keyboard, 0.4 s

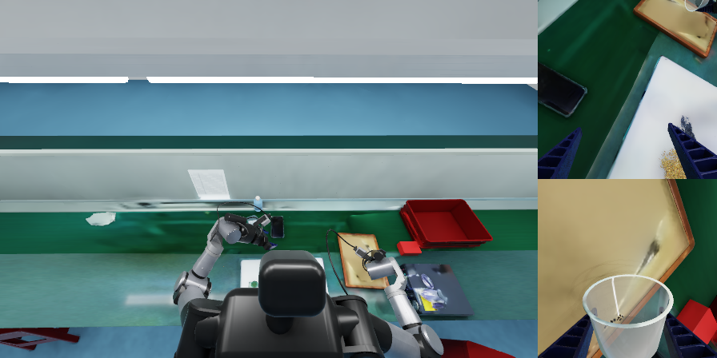R 576 1161 415, 26 84 47, 53 -53 66, 65. L 21 1025 468, 71 68 20, 48 -25 -84, 90. Camera 1230, 1 76 64, 100 -1 0

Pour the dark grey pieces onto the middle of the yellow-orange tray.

R> a3 f2 w6 k7 q7 l11 x2
